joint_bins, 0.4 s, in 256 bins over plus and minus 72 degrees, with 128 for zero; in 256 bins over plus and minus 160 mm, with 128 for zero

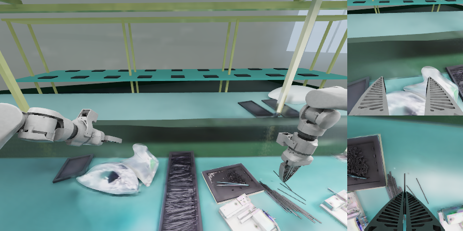R joints 47 -68 -109 -74 91 -79 5, 476 -487 83, 1 1 -100, 10 -100 -1, 2. L joints 38 56 -10 -117 -100 74 41, 605 339 224, 71 -10 -69, -14 -99 0, 109. Base. Camera 37 24 643, 89 -1 -45, -2 -100 -1

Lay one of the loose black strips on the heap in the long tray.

136 133 115 106 197 138 62 1 128 128 128 128 128 128 128 231 128 128 128
